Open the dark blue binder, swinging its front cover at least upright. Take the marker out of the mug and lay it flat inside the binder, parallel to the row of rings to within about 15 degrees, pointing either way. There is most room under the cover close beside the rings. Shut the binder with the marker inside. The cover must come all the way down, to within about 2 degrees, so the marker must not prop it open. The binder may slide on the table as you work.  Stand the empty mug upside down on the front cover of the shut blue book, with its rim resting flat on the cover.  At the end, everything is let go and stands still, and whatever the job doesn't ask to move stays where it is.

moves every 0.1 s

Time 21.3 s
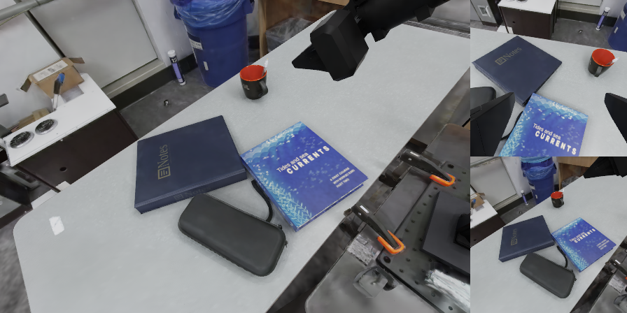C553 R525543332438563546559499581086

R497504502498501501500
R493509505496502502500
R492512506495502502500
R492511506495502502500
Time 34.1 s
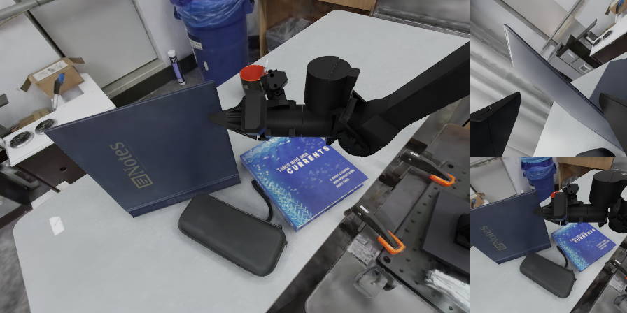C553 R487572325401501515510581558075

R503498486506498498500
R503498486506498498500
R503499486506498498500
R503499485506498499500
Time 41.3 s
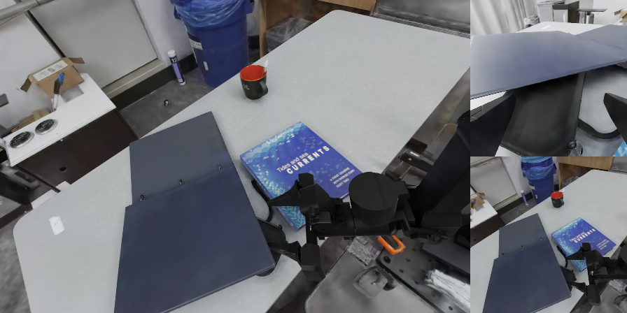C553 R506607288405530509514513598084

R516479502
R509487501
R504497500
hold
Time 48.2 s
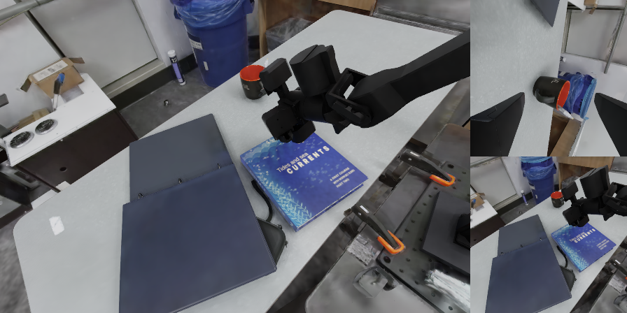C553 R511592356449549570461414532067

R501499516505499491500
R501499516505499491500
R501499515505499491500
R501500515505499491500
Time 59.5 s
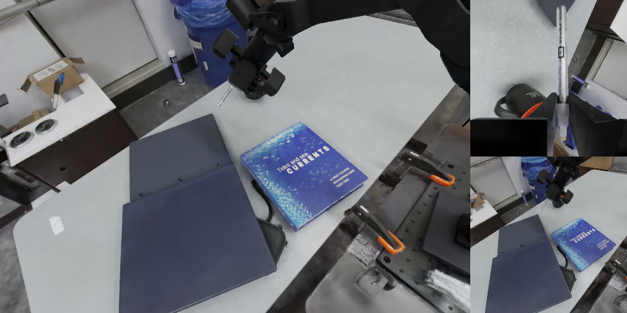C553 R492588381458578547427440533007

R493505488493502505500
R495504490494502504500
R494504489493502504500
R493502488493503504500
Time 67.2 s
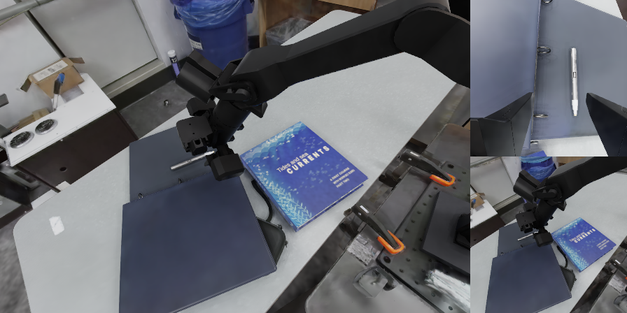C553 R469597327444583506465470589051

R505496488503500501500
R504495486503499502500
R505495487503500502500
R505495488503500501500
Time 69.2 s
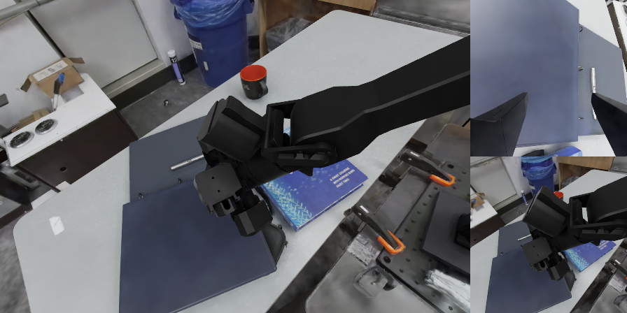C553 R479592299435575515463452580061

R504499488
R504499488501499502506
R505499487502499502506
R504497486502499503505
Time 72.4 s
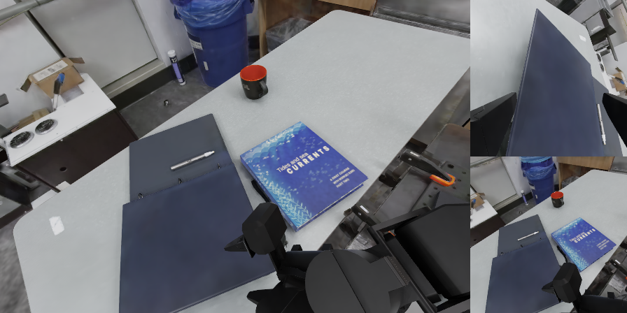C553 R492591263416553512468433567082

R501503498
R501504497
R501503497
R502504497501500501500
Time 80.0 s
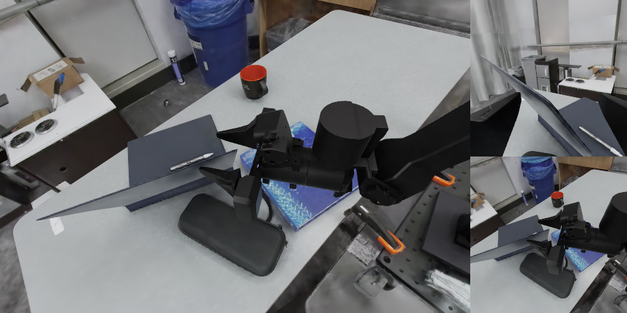C553 R485569305404498526526510596074

R499498502
R500500500
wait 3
R498498506497498502493
R495496510495497503493
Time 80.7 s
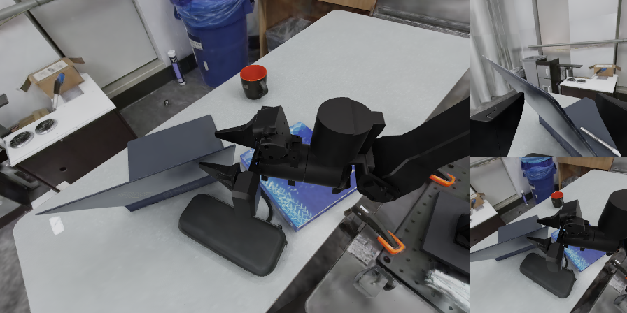C553 R484568306403497525524513596066

R494495513493497504500
R494495512493497503500
R494495511494497503500
R495496512494496503494
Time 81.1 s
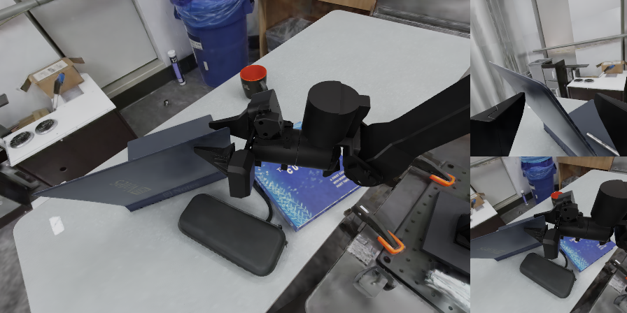C553 R482566311403495522521522595066

R495498513494496502494
R495498514493496502500
R495497514493496503500
R495497513493495503500
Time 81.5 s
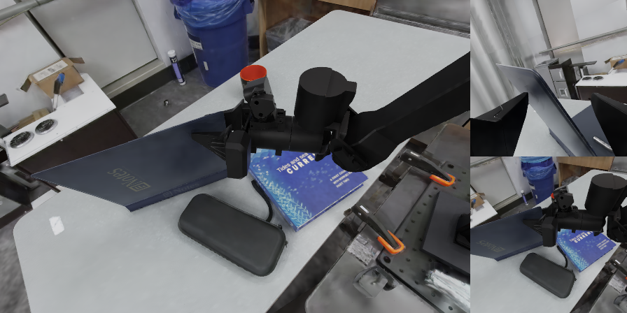C553 R480566318402493517514533594060

R497498508496497502500
R498499509496498501500
R498500511495498502500
R497499515494498502500
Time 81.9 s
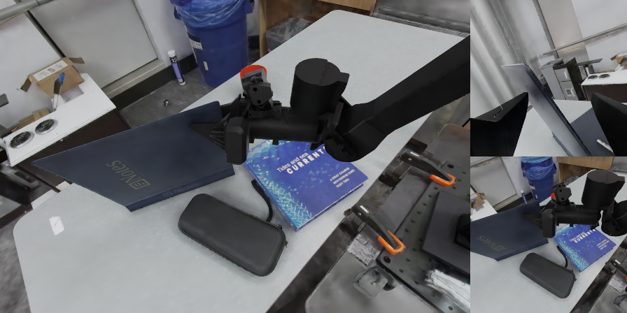C553 R479566322401492515510539591060

R497500514493498502500
R497499514493498502500
R498500512494498502500
R497499512496499502500
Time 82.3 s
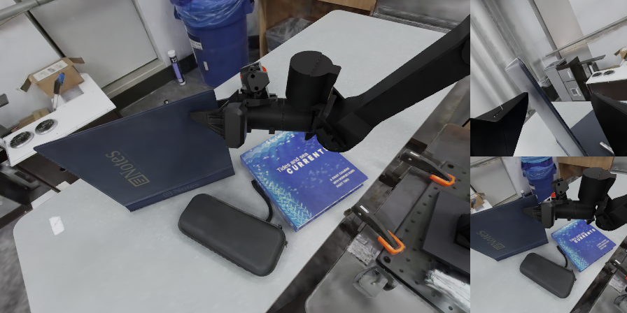C553 R478566327401491514508547588060

R496500514497501502500
R495500514497501502500
R495500514496501502500
R495500514496500502500
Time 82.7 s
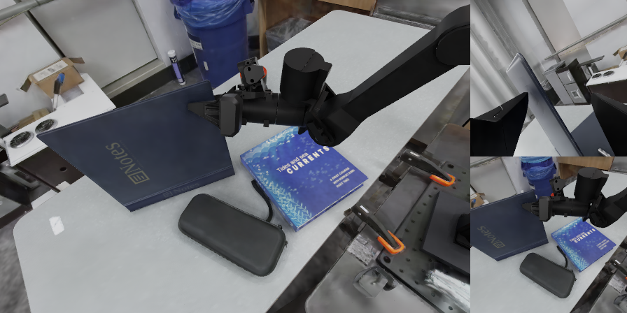C553 R476566334402489516508552585060

R495500514497501502500
R495500513497501502500
R496500511
R496502511497500501510
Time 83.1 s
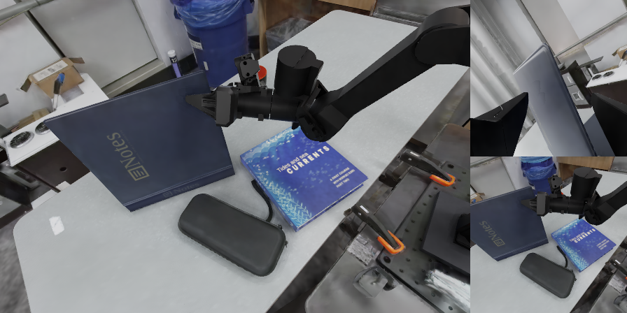C553 R475566338402488517507555583060

R496503512498500501510
R495504513498501501505
R495504513497501502500
R495503514497501502500
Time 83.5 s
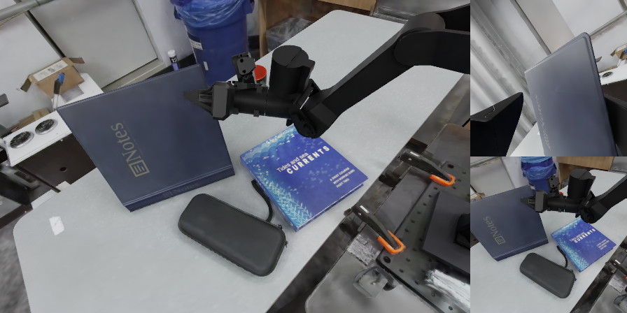C553 R473568344403486519507558581070

R495504513497500502500
R495504513497501501500
R496503509
R496504510498500501507
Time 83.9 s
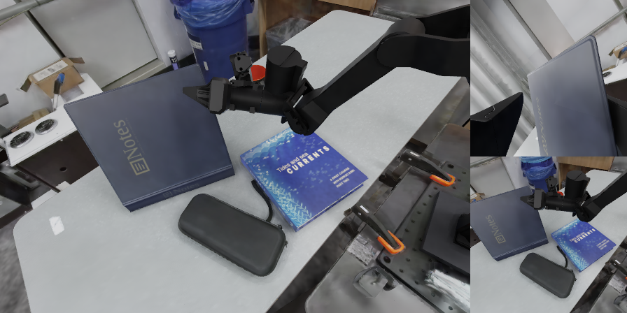C553 R471570349403486520508561579071

R496505512497500501507
R496506513495501501500
R496506512495501501500
R496507512496500501500
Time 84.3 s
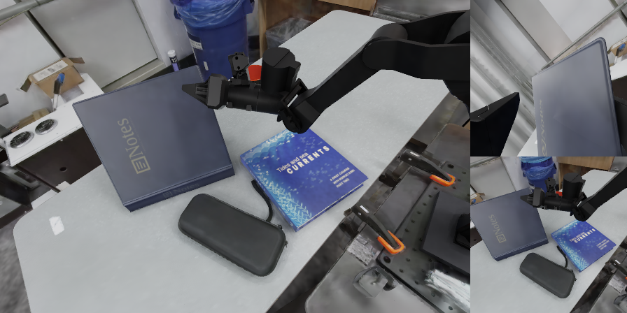C553 R470573354404486522508566575077

R496506512496500502500
R495507512496501501500
R496504509497501501500
R496505508496500500500
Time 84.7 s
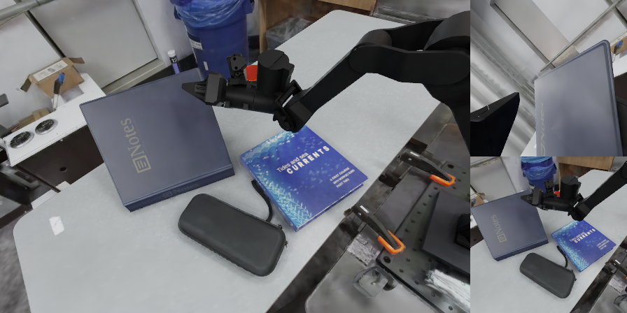C553 R468575358404486524508570571077

R497507510493500500500
R496509511492500500500
R496509511492500499500
R496508511492500499500
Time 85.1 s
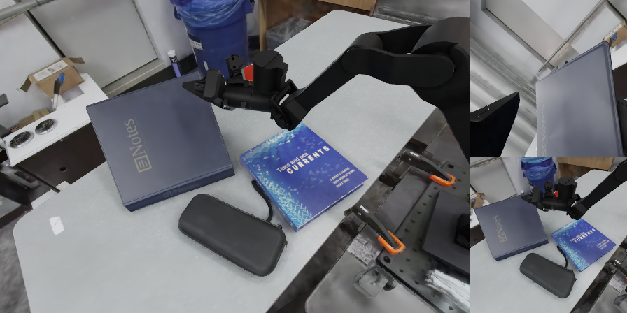C553 R467579363404490526509577563077

R497506508494500499500
R497506508495501499507
R497508509493501499507
R497510510491501499500
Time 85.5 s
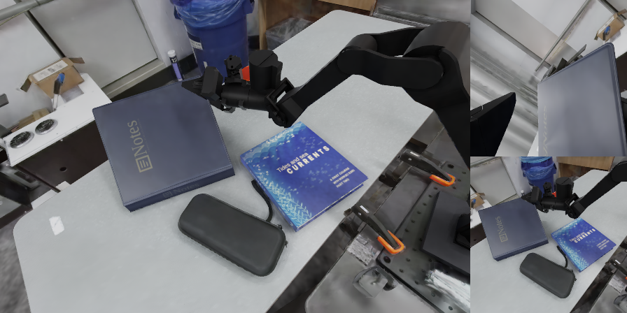C553 R466583366404494528511582556084

R496510510491500499500
R496509509493500498500
R497509508493501498500
R497511508493501498500
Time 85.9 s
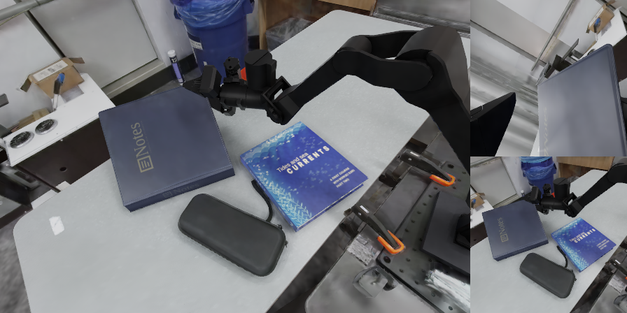C553 R465586369404499529513587548084

R497511509493501498500
R496512509492501497500
R496512509492501497500
R497507505495500498500
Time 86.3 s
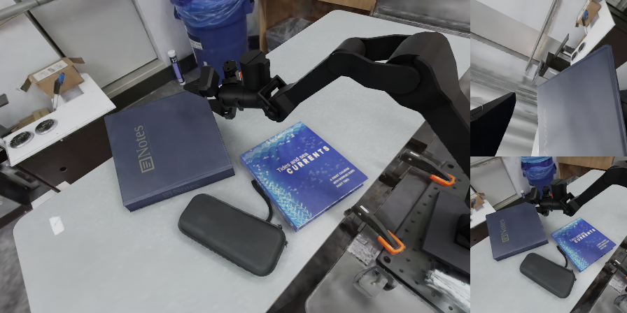C553 R463592373405507530518591537084

R498508504496500498500
R498510505496501497500
R497512506494501496500
R497513506494501496500
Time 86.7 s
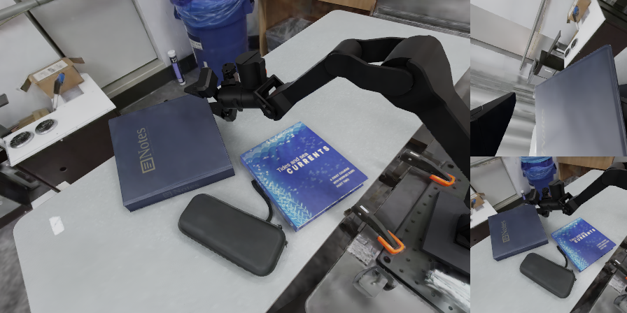C553 R463596375406513530522592531084

R496513506494501496500
R497512505495501497500
R497512505495501496500
R497513505494501495500
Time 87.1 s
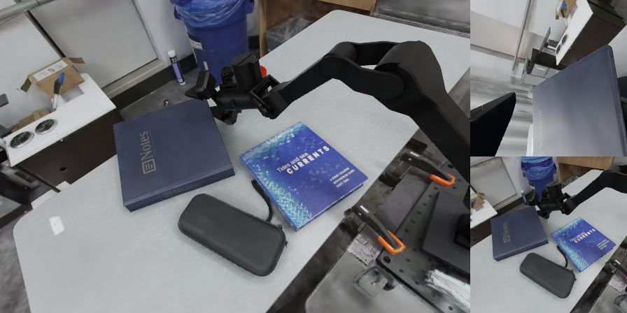C553 R462600377407519531527593524084

R497513505494501494500
R497513504494501494500
R497511504495501495500
R498512503495502495500
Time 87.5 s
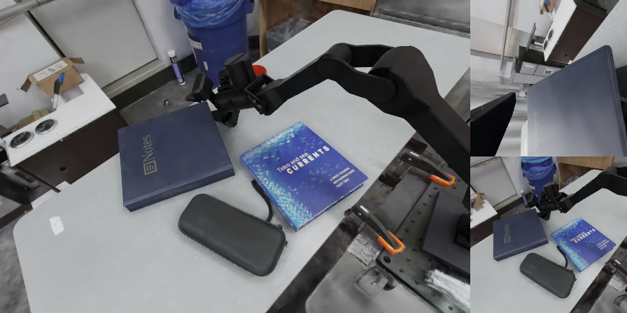C553 R461606379410531530536592515084

R498513503495502494500
R497514503494501493500
R498510503496501495500
R504503501
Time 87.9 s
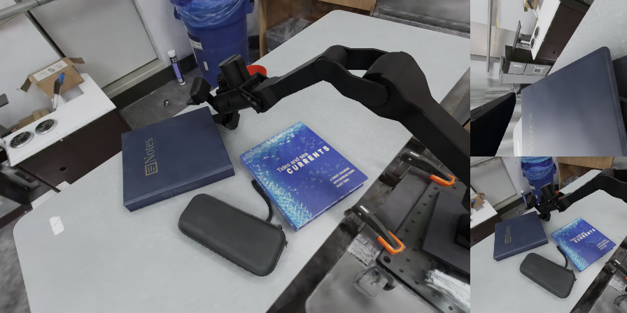C553 R460610379413539529543590509084

R510498501
R512497500
R511496501
R510497500
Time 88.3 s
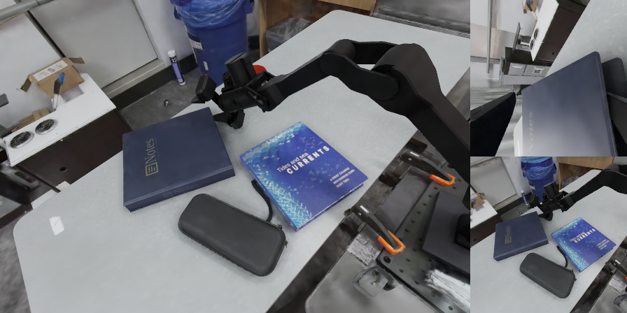C553 R465610380413540530544590508084

R506498500
R512486500
R521474500
R515479501
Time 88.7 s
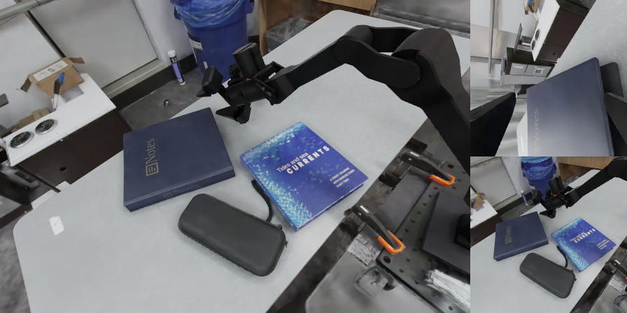C553 R470603380413539530543590508084

R505492500
hold
hold
hold
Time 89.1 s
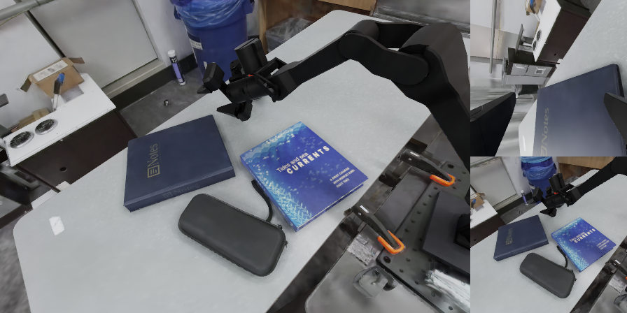C553 R471602380413539530543590508084

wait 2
R505498500502500499500
R511496500504500498500
R514494500505501498500
R514493500506501499500
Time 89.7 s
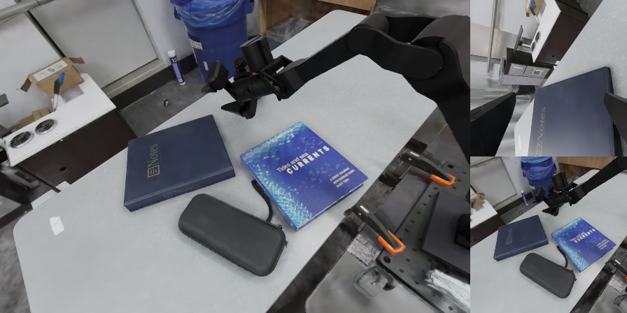C553 R474601380414539531545589512084

R513493500506501499500
R511494499505501499500
R512497501507502497495
R514499503509502496495
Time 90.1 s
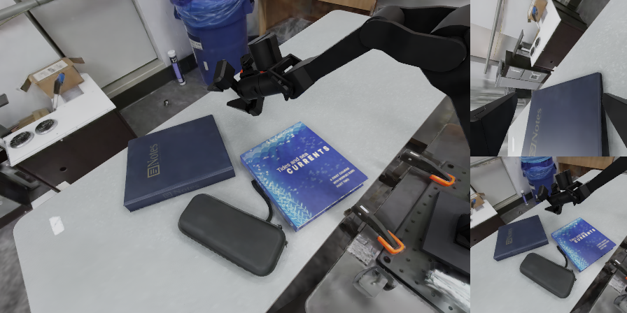C553 R480599380415538537548586520079

R514500504511502496500
R511499503508501498500
R510500503508501497500
R513502504510502496500
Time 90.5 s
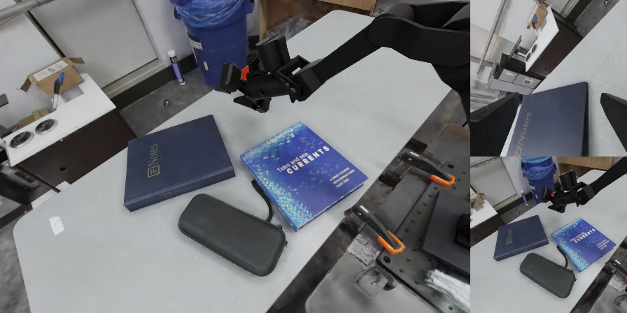C553 R484599381418537543552580530078

R514502504512502495500
R510500504508502497500
R509501503507502497495
R512502504509502496495
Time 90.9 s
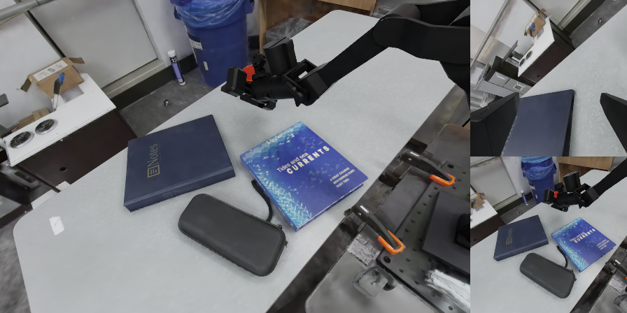C553 R489600382421536549556573538073

R514503504511502495500
R510501504508502496500
R509501503507502496500
R511502503509502495500
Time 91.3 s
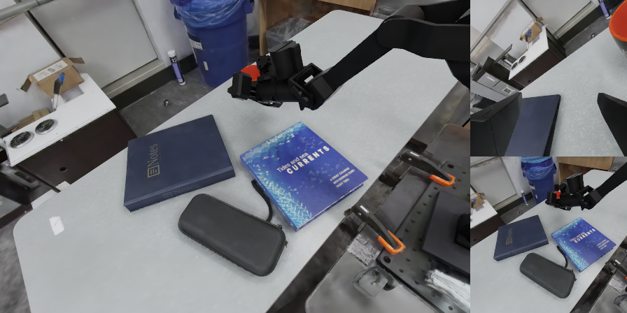C553 R493600383424534555562565545072

R514503504510502494500
R511502503507502496500
R510502504507502496494
R511503503508502495494
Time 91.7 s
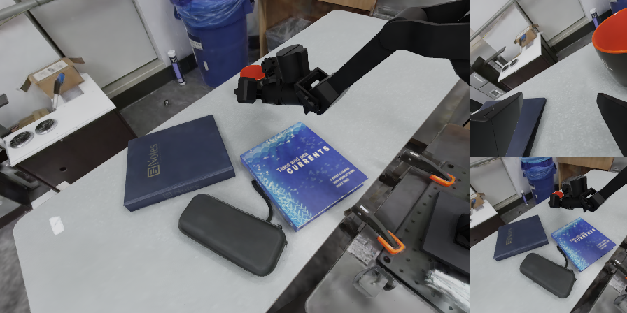C553 R498602384427533561567555550066

R514504504510503494500
R511504503507502495500
R510503503507502495500
R512504504508502494500
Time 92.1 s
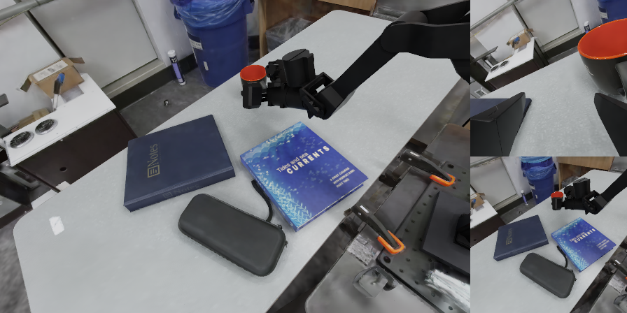C553 R501603384431531565571546554066

R514505504509503493500
R510503503507503495500
R510504503506502495494
R512506503507503494494
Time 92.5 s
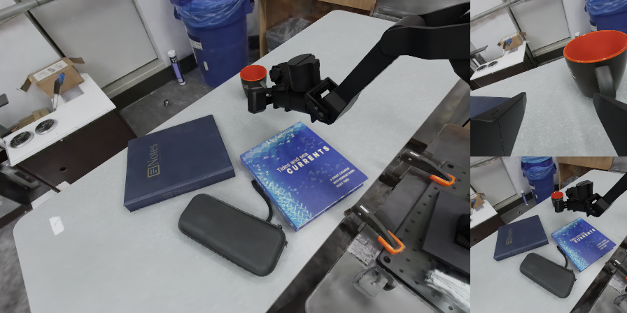C553 R507604386436529571577532556060

R513506504508503493500
R511505504507503494500
R510505504506502494500
R510506504506503494500
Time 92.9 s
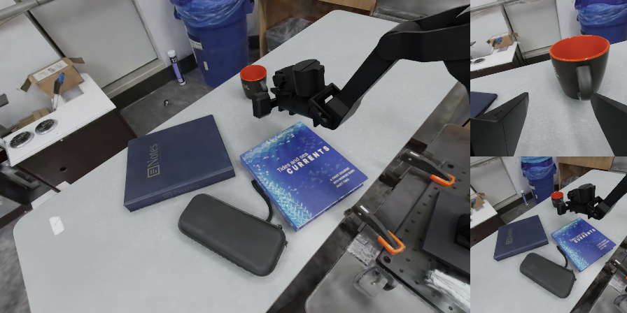C553 R510606387440527575580521556059

R510506504506503494500
R509505504506502495500
R507503504505502496500
R504504505503501497495
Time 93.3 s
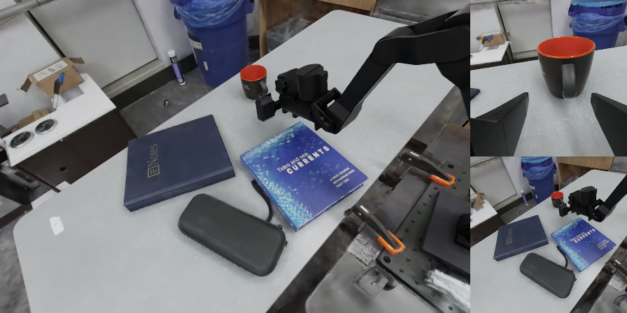C553 R514609388445525580583510554059

R501505505502501498495
R500504505502501498500
R499503505
R499504505501501498500
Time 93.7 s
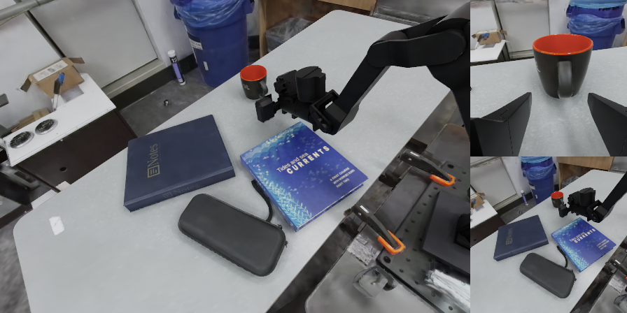C553 R514610390446525581584507554053

R500503505
R500503504
R500502504501500499500
R499502504
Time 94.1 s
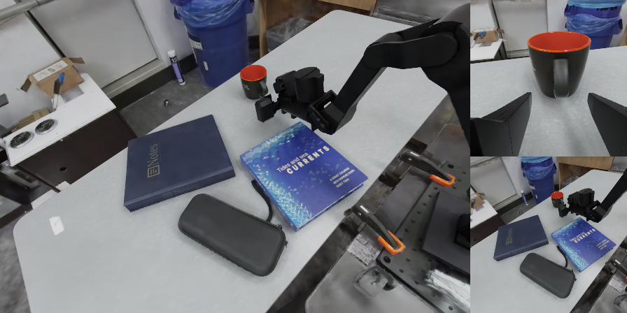C553 R514612392447525581585505553053

R500503504502501499500
R500502504
R500502504501500499500
R500502504501500498500
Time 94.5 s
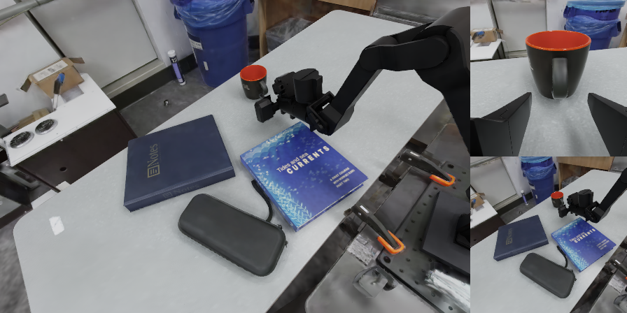C553 R514613393448524582585503553053

R499503504
R499504504501501499500
R499502503
R500501502
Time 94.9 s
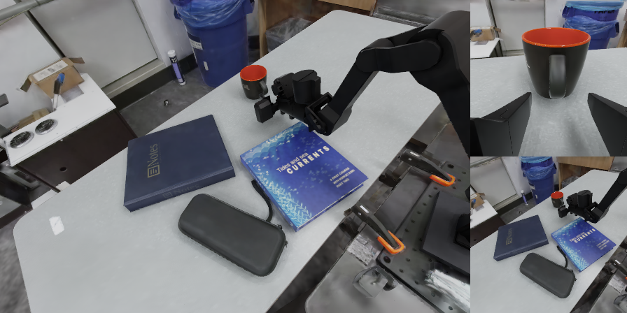C553 R514614394449524583585501552053

hold
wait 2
R498501502500500500493
R497501505500500500493
R496502505
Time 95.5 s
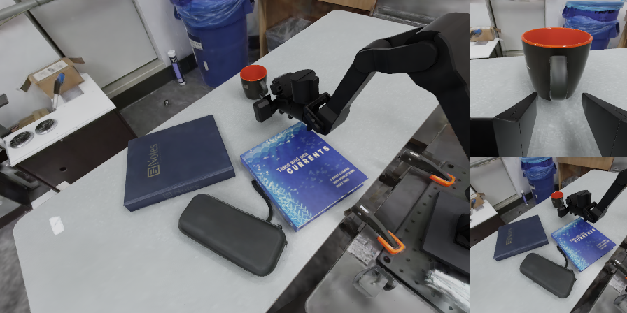C553 R513614395449524583585501552044

R497502505
R498501504
R498502504
R497501504
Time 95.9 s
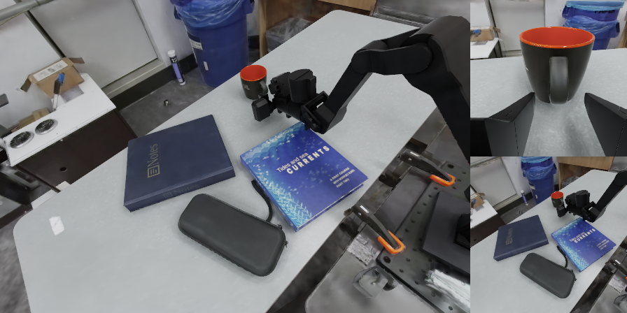C553 R512615397449524583585501552047

R498501503
R499501502
R498501503
R498501504
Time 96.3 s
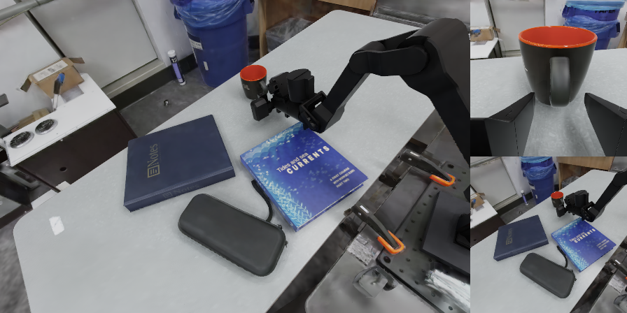C553 R511616398449524583585501552047

R497502504
R497501504
R497501503
R497501503
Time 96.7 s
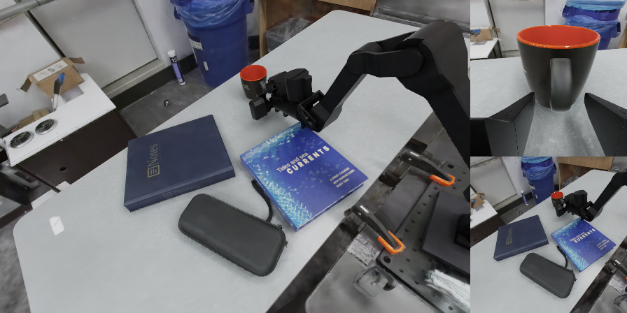C553 R511616400449524583585501552047

R499501503
R499500501501499500460
R500501500500499500460
R500501500500500500468
